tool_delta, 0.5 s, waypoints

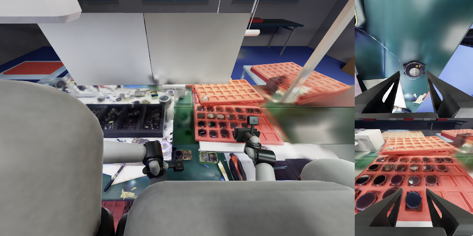R 352 544 438, 5 43 90, 100 0 -6, 55. L -81 608 198, -1 100 0, 25 0 -97, 61. Base. Camera 634, 0 72 69, 100 0 0

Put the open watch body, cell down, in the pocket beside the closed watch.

R509500496500500500499 L499505512499500500502 B500500500
